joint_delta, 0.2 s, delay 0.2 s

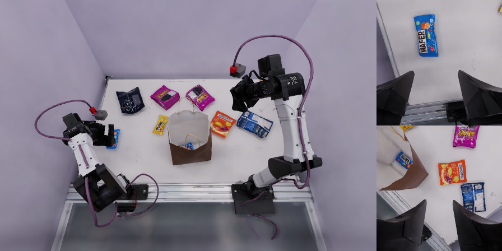R joints 12 89 120 -87 -23 -29, 285 -191 359, 42 49 -76, 75 -66 -1, 49. L joints 37 67 52 -51 24 39, 225 413 141, 54 -10 -83, -14 -99 2, 84. Camera -163 14 969, 49 -1 -87, -1 -100 1

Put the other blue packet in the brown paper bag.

R500500500500500500499 L521507474564493461501
